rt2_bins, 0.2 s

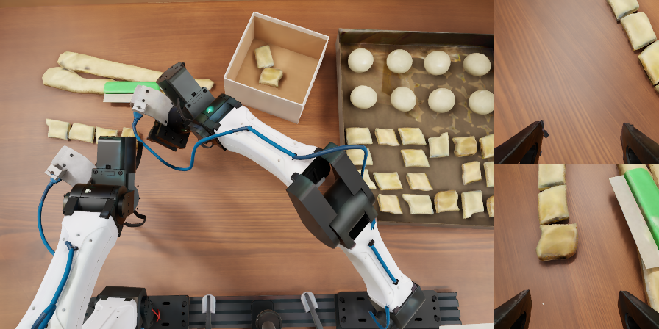R 384 218 88, 19 66 -73, 96 -28 0, 60. L 243 329 126, 32 55 -77, 85 -53 -2, 52. Camera 38 27 919, 29 0 -96, -2 -100 -1

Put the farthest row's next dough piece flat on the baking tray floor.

0 129 148 123 129 127 127 88 128 128 128 128 128 128 113
